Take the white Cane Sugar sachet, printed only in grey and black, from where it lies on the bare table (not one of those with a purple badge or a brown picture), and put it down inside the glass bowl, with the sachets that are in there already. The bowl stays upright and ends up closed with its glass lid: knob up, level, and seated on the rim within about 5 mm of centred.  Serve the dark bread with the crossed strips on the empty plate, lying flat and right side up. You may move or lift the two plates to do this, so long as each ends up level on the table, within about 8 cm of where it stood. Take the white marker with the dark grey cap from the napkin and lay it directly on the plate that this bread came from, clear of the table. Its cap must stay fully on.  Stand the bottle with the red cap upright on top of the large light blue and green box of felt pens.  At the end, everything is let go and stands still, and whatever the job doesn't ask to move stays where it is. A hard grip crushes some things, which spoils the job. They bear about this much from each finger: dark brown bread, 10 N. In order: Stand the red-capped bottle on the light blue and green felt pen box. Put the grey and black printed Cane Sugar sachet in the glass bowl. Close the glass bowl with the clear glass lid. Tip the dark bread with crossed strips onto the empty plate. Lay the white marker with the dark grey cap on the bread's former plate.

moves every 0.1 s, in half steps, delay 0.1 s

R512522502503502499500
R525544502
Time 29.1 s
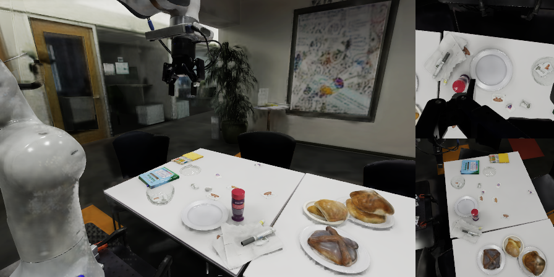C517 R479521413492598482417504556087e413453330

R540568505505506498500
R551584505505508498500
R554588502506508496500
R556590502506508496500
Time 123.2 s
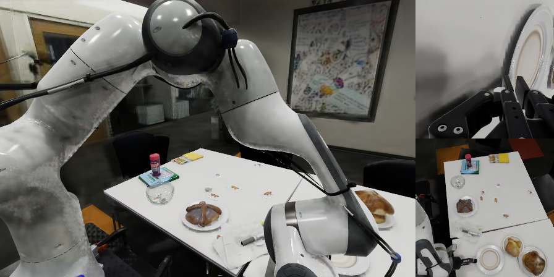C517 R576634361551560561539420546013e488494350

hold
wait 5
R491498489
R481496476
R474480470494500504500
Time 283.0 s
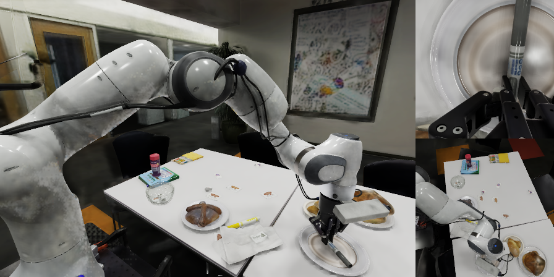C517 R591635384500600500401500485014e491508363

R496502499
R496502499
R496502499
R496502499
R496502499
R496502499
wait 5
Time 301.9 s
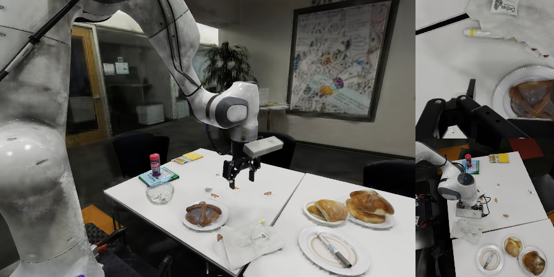C517 R527599411500600500415500447087e449462359

done
